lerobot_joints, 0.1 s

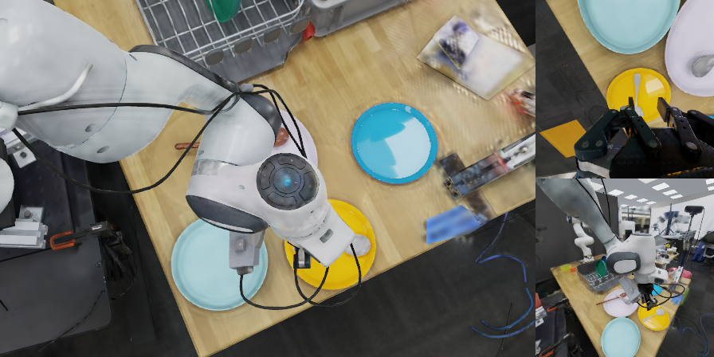R joints -22 29 -1 -123 5 159 -15, 548 -235 126, 12 -3 -99, 23 97 0, 43. Camera 440 -396 1073, 7 28 -96, 97 -25 0
{"j1.pos": -22.4, "j2.pos": 29.0, "j3.pos": -0.7, "j4.pos": -123.0, "j5.pos": 5.4, "j6.pos": 159.2, "j7.pos": -14.8, "grip.pos": 49}

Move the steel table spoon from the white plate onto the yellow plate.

{"done": true}
